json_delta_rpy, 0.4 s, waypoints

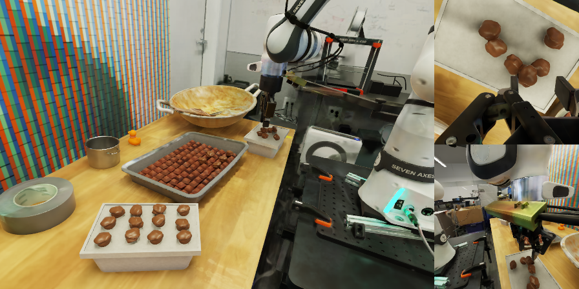R 396 -166 117, -3 1 -100, -45 90 3, 43. Camera 213 680 414, 35 -83 -43, -90 -43 9

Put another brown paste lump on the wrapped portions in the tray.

{"arm": {"position": {"x": -25.5, "y": -62.7, "z": -7.7}, "rotation": {"roll": -0.6, "pitch": -1.7, "yaw": 1.5}, "grip": 0.51}}
